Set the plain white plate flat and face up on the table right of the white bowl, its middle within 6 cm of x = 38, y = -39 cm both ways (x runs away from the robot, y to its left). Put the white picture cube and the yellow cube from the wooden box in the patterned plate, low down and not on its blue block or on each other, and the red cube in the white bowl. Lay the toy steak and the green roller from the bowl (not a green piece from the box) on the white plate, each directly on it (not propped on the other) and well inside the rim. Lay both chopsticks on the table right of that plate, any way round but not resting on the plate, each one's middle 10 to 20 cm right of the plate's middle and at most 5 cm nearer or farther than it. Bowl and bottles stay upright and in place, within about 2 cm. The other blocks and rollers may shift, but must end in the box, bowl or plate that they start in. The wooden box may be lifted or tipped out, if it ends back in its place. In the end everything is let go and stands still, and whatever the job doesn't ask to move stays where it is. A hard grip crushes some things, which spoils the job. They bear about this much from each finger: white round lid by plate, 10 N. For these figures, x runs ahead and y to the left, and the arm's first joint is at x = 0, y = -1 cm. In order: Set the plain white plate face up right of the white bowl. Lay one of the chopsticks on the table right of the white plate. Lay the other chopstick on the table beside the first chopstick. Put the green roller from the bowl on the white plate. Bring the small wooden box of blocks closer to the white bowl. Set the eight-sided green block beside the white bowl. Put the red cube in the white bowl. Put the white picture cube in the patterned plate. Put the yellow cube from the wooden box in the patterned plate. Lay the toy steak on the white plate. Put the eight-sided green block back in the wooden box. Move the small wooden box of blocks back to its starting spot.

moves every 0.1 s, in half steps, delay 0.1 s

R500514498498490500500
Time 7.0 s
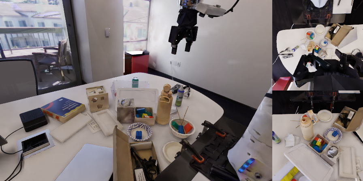C528 R549538398501600498422500438088e626455308

R498528494498480500500
R495548490496466502500
R493564488494454502500
R493574486492448505500
R493578486490446505500
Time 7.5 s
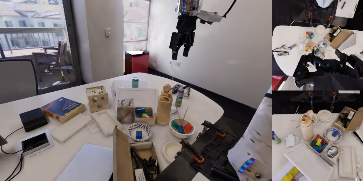C528 R549546396501600496435498424088e626455310

R493578486490444505500
R493576486490444505500
R491574487492444505500
R491574487492444505500
R491576487492442505500
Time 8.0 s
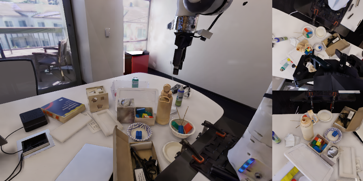C528 R548562393502600491467492406088e624453317

R493576486492442505500
R493576486490442505500
R493576488490444505500
R491576489492444505460
R491578489492444505460
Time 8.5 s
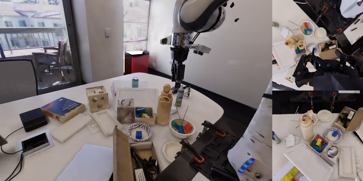C528 R548576390504599487502487401080e619451326

R491578487490444505460
R491578487490444505470
R489578489490444505479
R489576487490444507489
R489576487490444507500
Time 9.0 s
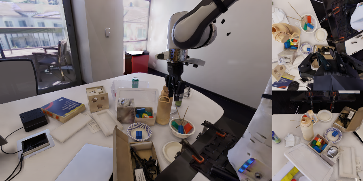C528 R547590387508598484537482409045e609451334

R491576487490444507500
R491576487490446505500
R491574487490446505500
R491574485490446505500
R491572487490444505500
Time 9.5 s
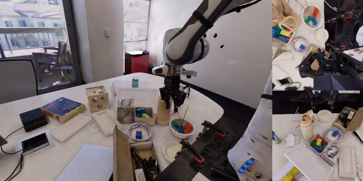C528 R547602384512598482563479426045e598452341

R491570487490444505500
R491568489490444505500
R489564489492446505500
R487564489492446505500
R485562487492444505500
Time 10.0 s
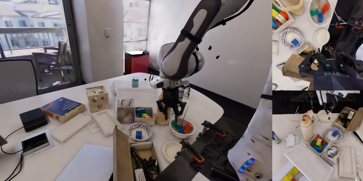C528 R548614381516597482585477453045e586455347

R485562485492444505500
R485562485492444505500
R485562487490444505500
R487560487490444505500
R489560489492444505500
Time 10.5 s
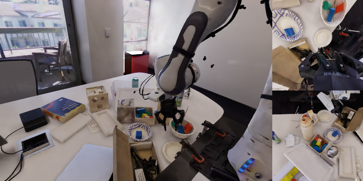C528 R548625376520597484596477486045e576460351

R493560486492444505500
R497560484492444503500
R501560480490444503500
R501558480490446503500
R497544488492460503500
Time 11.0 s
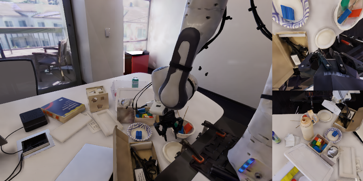C528 R549635371524596487595479521045e567466355

R497540490494466502500
R495534490494468504500
R495530490494470504500
R495526490494474502500
R496522494496480502500
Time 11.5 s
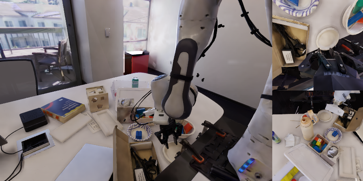C528 R550641368526596488590480539045e562471357

R496518496496482502500
R494518494496482502500
R494518494496480502500
R494520492496480502500
R494516496498484502500
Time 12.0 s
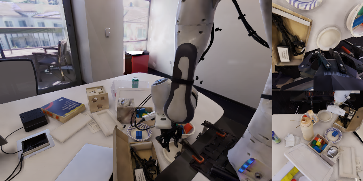C528 R551644366527596489586482547045e559473358

R492512499498490502500
R490506501500492502500
R490504503500494502500
R490502503
R490502503
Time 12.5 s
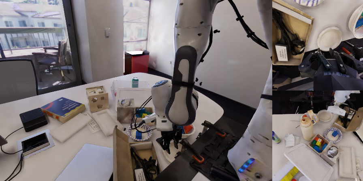C528 R551645366526596489585482550045e558474358

R492502503
R494502502
hold
hold
hold
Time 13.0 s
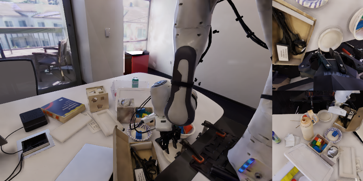C528 R550645366526596490584483551045e558475358

hold
hold
R498512500500500500486
R496524496500500500486
R494536494500500498488
R492542493
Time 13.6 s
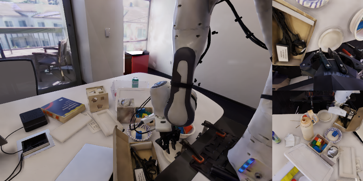C528 R550647366526596490584483552031e556477359

R490546493
R490546493
R492536493
R494532492
R494526494
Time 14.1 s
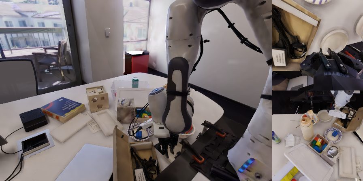C528 R549654365527596490583482553031e551483361

R494524494
R494522494
R494522494
R494522494
R496520494
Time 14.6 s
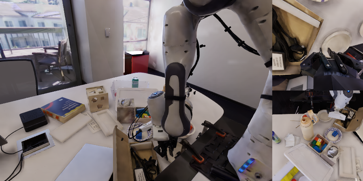C528 R548659366527596490583483554031e548487362

R496514494502506500500
R495508492502506500500
R496504494502506500500
R496502494e502502506
R496500494
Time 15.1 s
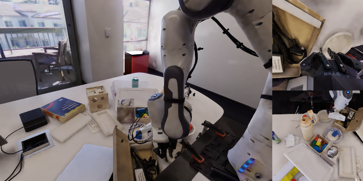C528 R548660365527596490583482554031e547489362

R496500496500506500500
hold
hold
hold
R506498502500502494500
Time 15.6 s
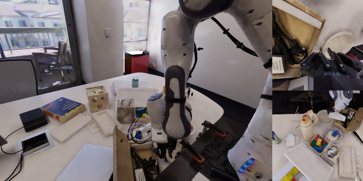C528 R548660365527596490584482551031e547489363

R512498505501502488500
R518496507505500484500
R523494511509498479500
R525494514513498477500
R525492514514496475500
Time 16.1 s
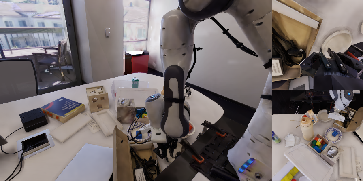C528 R550660366533594491583475549031e546489361

R525492516516496475500
R525492518516496475500
R525492520516498475500
R525494520516498475500
R519494519513498481500
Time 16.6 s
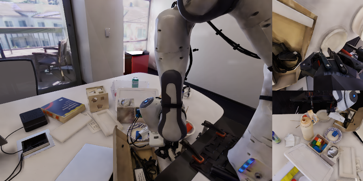C528 R555659367546589498579460547031e542490352

R517494519511496483500
R519494519511496483500
R519492519509498485500
R519492517509498485500
R519492517509498483500
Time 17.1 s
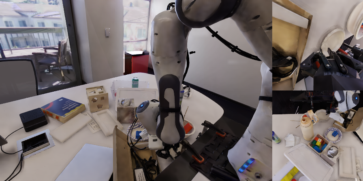C528 R558659369553585503575452545031e540492348

R517492517509496485500
R511492513507496490500
R507492512505496492500
R505492510504498494500
R505492510504498494500
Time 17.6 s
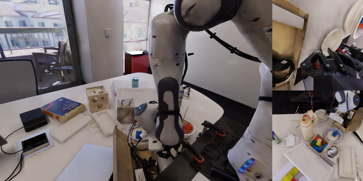C528 R559659370556583505573448544031e539493346

R505492510504498496500
R503494508
R500494504
R500496500
hold
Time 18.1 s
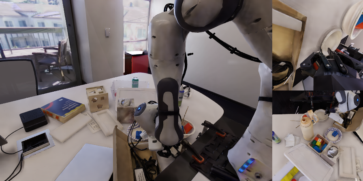C528 R559658371557582507572446544031e538493345

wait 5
R506500500502500498500
R512498501502500494500
R516498503503500492500
R518500505505500492500
R516502507507500488500
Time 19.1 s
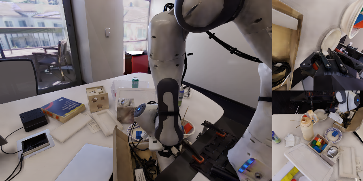C528 R561657371560580507570443543031e538493343

R516502507509500483500
R519502509509500481500
R519504513511500481500
R521504515511500481500
R525504516509500483500
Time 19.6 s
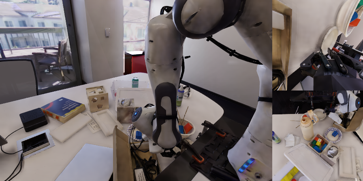C528 R565656372568572510564434539031e536495341

R523500515509500483500
R521496515509502481500
R515488513511500481500
R509484511511500481500
R507480510511498481500
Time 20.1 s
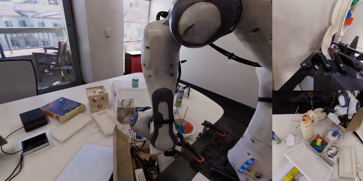C528 R569653374577562513556424534031e534499337

R507480510513498481500
R505488508509498487500
R503496508505498492500
R502502506
R502504506
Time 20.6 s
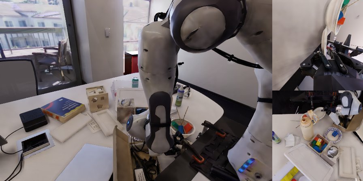C528 R570651375581557516551419531031e533500335

R502504506
R502504506
R502504504
R502502502
hold
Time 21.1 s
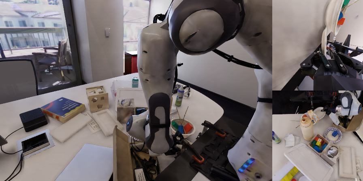C528 R570651375581556516550419531031e533501335

hold
hold
hold
R498498500500498500483
R500500500500500502483
R500500500500500502486
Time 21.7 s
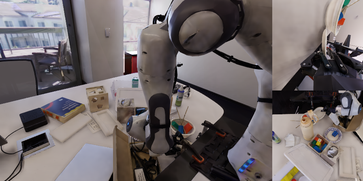C528 R570652376581556517550419531016e533501335

hold
hold
hold
hold
hold
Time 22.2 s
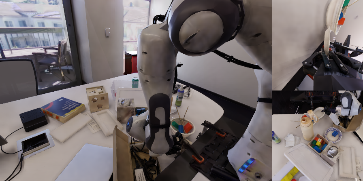C528 R570652376581556517550419531013e533501334

hold
hold
hold
hold
hold
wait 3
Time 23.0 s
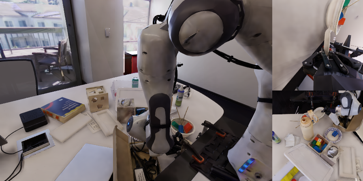C528 R570652376581557517550419531013e533501334

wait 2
R498496498502500496500
R496494496504500494500
R494492492503500492500
R491488489505500490500
R485488483501500490500
R481488479499498492500
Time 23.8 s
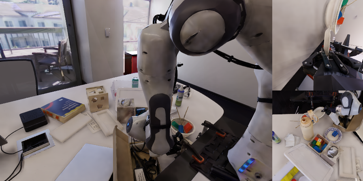C528 R570650375582555518548418529014e533500333

R472490474494496494500
R466490470488496495500
R458484477484490493500
R453480485481486489500
R452472495481484489500
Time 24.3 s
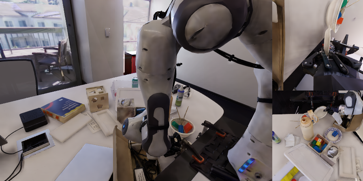C528 R564648372582554520545418536014e534498332

R450468501483484489500
R454466501487488491500
R460464501491492491500
R466464500495494490500
R472462502497496488500
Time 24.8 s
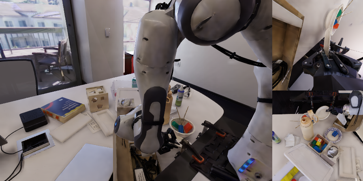C528 R558642373582552522541418541014e535495332

R476460504499496488500
R478460505501496488500
R481458509503498492500
R481458511506498494500
R481454515508502501500
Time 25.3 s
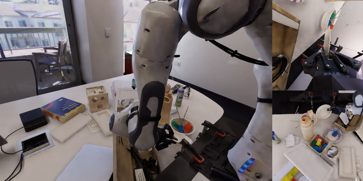C528 R555636374584549524538416539014e537492331

R483452519508506507500e526458506
R489460515507508514500e533450514
R497468510503510520500
R502482502501508516500
R504490498499504510500
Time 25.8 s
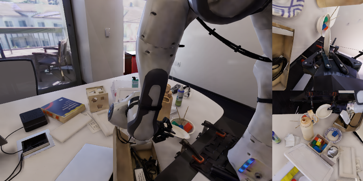C528 R553629378581554524545418534014e540486332

R504498496
R500502496
R498506496
R498506496
R498504496
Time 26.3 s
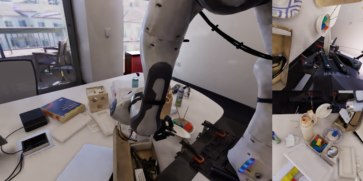C528 R553629378580556523547419534014e542484333

R498504498
R498502498
R498502498
R498502498
hold
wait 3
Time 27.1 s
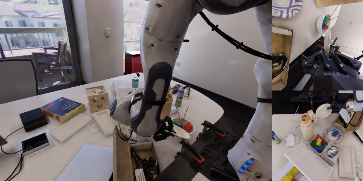C528 R553629377580556523547419534014e542483333

hold
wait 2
R493474508498502498500
R487446517496502494500
R479404523493506490500
R476372528489510487500
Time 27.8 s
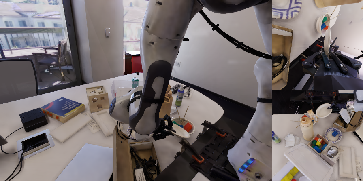C528 R552625379581555521547418533014e544481334

R475352520487516487500
R477344510487524487500
R498350506491536489500
R516360505495544492500
R548384523502550498500e567450540
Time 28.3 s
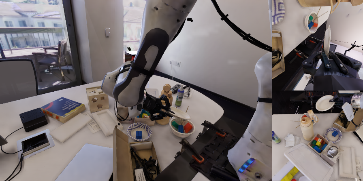C528 R549598383587549507546415527014e553472338

R573402537506552502500e575448545
R585424543508548505500
R589440538508544507500
R584452529506538508500
R582460523506536508500
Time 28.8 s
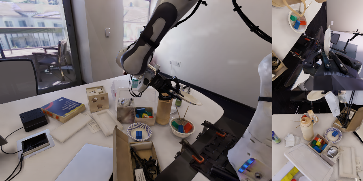C528 R562584394584552484554416507014e565465346

R582466523505536508500
R578472523505534508500
R578478529500538506500
R576486533500542506500
R558492524498534506500
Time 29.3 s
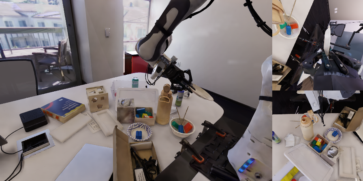C528 R579579402575556465556418489014e573462352

R548502529494540506500
R538510538492544506500
R534520554490548507500
R532526566488552503500
R525532571486552501500
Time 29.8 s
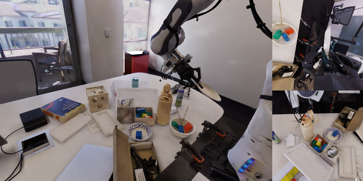C528 R589582410558559443554420473014e574466362

R517538573484552501500e451594609
R511540575486550499500e461600613
R507540574486550501500
R503540572486550501500
R500538570486550503500
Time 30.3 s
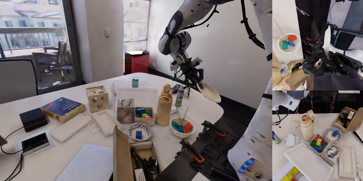C528 R593587420536556426543419460014e572477377

R502534568488550501500
R504534566490552501500
R506530562492552499500
R508528560494552498500
R512526557494552498500
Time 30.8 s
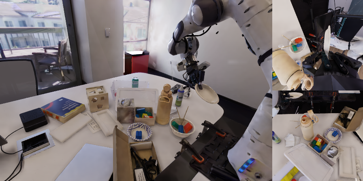C528 R597593430507553416529418451014e578490392

R516524555496554498500
R519524553496554498500
R523524551496554498500
R525524548496552498500
R529526548496552498500e566542534
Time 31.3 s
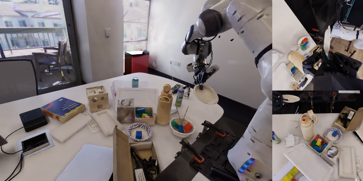C528 R603598438476553418510418444014e590498401

R529528546496552498500e566540530
R529528546496552500500
R531532544496552500500
R531534544496552500500
R535540544496552500500
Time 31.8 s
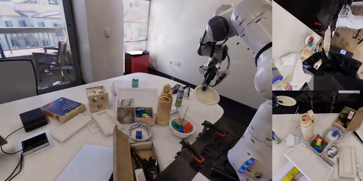C528 R611603445449552432489417445014e602502405

R537546544498552500500
R543554545498552498500
R547560543498552496500
R551566541498554496500
R551572541498554496500e554534505
